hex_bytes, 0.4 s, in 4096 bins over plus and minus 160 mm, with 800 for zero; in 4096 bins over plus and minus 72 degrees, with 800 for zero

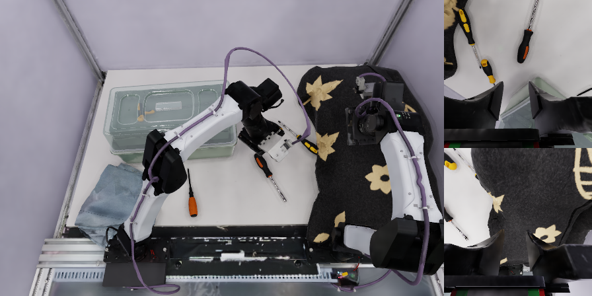R 365 734 451, 9 83 55, 99 -10 0, 41. L 87 787 480, 35 93 -7, -74 23 -64, 45. Camera 948, -3 86 50, 100 4 0

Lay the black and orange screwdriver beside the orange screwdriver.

8087FF8078088007F7825773864AF9781814856763
